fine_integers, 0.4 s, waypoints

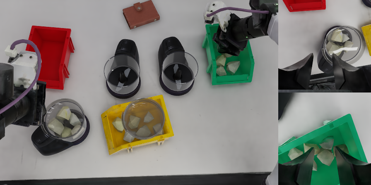R 464 -237 67, 28 51 -81, 93 -34 11, 44. L 230 262 173, 57 -11 -81, -18 -98 0, 40. Camera -1 13 868, 36 0 -93, -1 -100 0
46430,-23728,6668,-22370,-16230,-8041,4381,22993,26183,17318,29278,-2688,9347,3958

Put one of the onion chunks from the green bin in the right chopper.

47153,-23593,6287,-22367,-16279,-8166,4340,23001,26182,17322,29267,-2689,9359,3976
